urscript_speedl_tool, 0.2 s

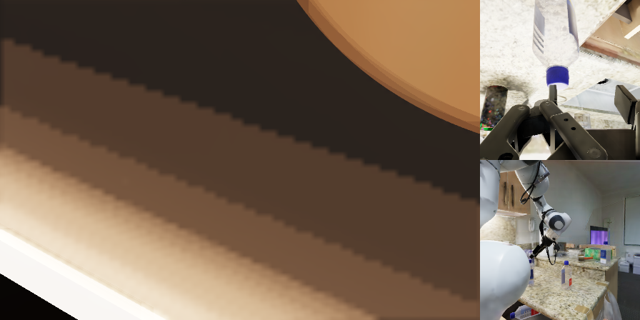R -135 530 711, -1 73 -68, 100 -3 -5, 62. Camera 741, 0 63 78, 100 0 0

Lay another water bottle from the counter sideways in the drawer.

speedl(in_tool([0.031, -0.027, 0.019, -0.01, -0.32, 0.00]), a=5)
rq_move(75)
